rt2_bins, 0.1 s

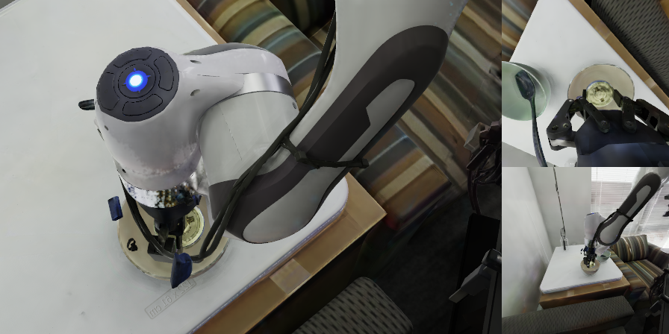R 596 179 69, 0 0 -100, -15 99 0, 65. Camera 426 421 872, 12 -39 -91, -95 -30 0

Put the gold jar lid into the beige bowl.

0 128 128 125 128 128 128 185
